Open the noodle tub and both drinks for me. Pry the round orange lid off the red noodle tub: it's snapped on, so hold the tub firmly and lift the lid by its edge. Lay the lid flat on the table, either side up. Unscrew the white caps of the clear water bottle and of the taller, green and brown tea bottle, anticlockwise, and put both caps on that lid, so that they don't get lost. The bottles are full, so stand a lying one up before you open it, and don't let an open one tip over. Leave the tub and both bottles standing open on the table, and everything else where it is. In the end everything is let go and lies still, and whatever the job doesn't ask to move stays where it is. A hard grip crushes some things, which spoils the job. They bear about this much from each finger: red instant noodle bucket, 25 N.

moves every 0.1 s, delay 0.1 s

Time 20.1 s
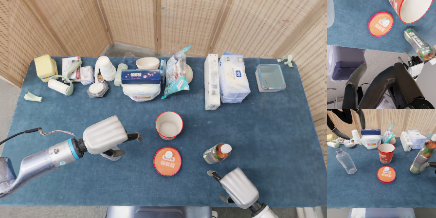C569 R552681246432573492461472588079e597615153 L480644275552577464583465543056e393569234

R542501521486523528500 L571488497516525513500
R533502532485522528500 L571490499517525514500
R516501544486520527500 L570492500518525514500
R506502551485518526500 L571493501518525513500e567486522
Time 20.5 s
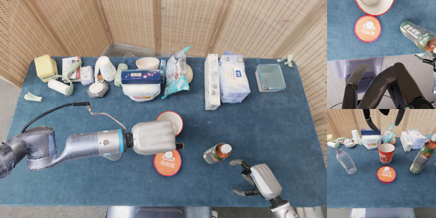C569 R568681255408539508502484599079e598618157 L507639273524592470597476504056e412563245

R497501543489513520500 L571496502518525514500
R496502531492509513500 L571499504519525514500
R497501515496504507500 L567503504519524513500
R499499506 L563507505518523513500
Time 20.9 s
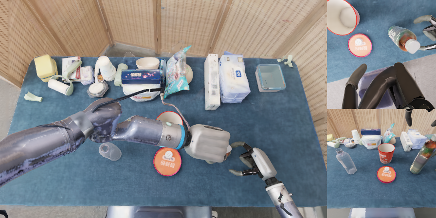C569 R568682270403517520520501598079e600623165 L535638272498599490594498467056e442559250

L547509505514517510500
L534508504510512507500
L516505503505506504500
L507501501502502501500
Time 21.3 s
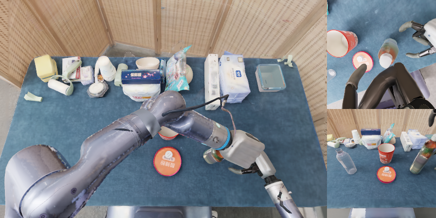C569 R568682271403516520521501598079e600623166 L552642273485599508584516449056e466565247

hold
hold
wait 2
R491500501
R482500503
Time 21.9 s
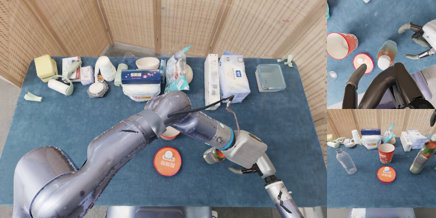C569 R567682271403516520521502598079e600623166 L552642273485598509584517448056e468566246

R474499505
R473500505
R477500504
R481500503
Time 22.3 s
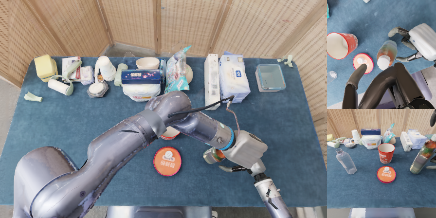C569 R558682273403516520520501598079e596627165 L552642273485598509584517448056e468566246

R489500502500500500460
R496500501500500500460
R500501500500500499460
R500501500500500499460
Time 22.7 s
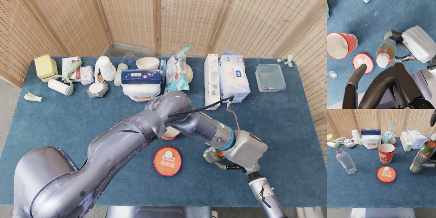C569 R554681274403515520520501598058e594629165 L553642273485598509584517448056e468566246

R500501500500500500460
R500501500500500500460
hold
hold
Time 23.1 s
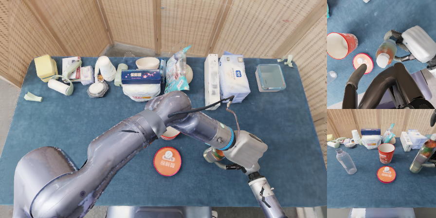C569 R554682274403515520520501598058e594629165 L553642273485598509584517448056e468567246

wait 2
L501509504
L503518507
L501523506
L500522503
L499513502500500500460
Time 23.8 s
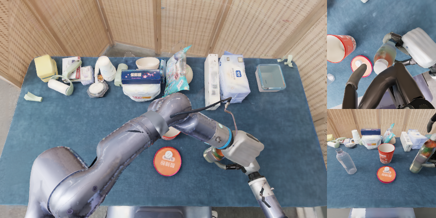C569 R554682274403516520520501598058e594629165 L553648275485598509584517448056e470572247

L500504501500500500460
L501499501501500499471
L501499500500501499473
L500499500500500500473
